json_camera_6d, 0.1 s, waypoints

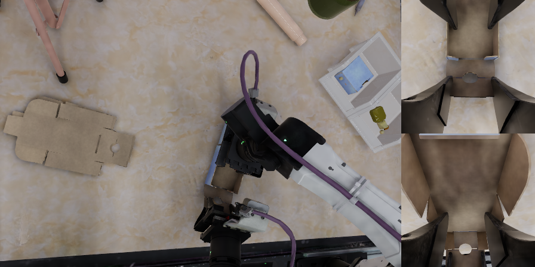R 67 69 723, -23 7 97, 93 33 19, 49. L 42 157 683, 9 -73 68, 92 31 22, 53. Camera 703, 24 -6 -97
{"right": {"position": [0.067, 0.069, 0.723], "rotation": [0.302, -0.943, 0.143, 0.925, 0.325, 0.195], "gripper": 0.049}, "left": {"position": [0.042, 0.157, 0.683], "rotation": [0.373, -0.608, -0.701, 0.924, 0.313, 0.220], "gripper": 0.053}}

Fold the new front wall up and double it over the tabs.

{"right": {"position": [0.067, 0.069, 0.723], "rotation": [0.289, -0.947, 0.141, 0.930, 0.313, 0.195], "gripper": 0.050}, "left": {"position": [0.047, 0.148, 0.676], "rotation": [0.383, -0.667, -0.639, 0.922, 0.321, 0.218], "gripper": 0.045}}
